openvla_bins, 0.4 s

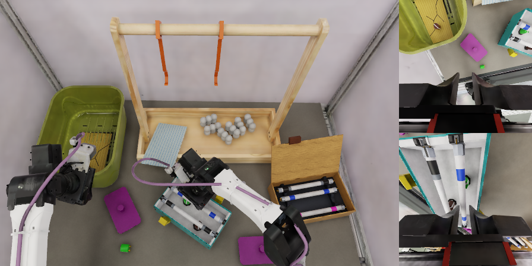R 0 238 962, -27 48 84, 59 -61 53, 26. L -336 175 820, 10 11 99, 97 23 -12, 34. Camera 1050, 1 -50 -86

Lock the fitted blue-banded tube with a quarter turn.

132 123 133 107 118 138 78 128 128 128 128 128 128 99
